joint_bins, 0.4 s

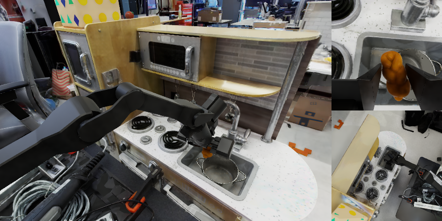R joints -13 166 131 -25 -5 -17, 617 -128 58, 51 -2 -86, 7 -100 7, 38. Camera 189 -314 513, 63 56 -54, 65 -76 -4

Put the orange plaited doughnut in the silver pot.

119 132 131 136 145 176 97
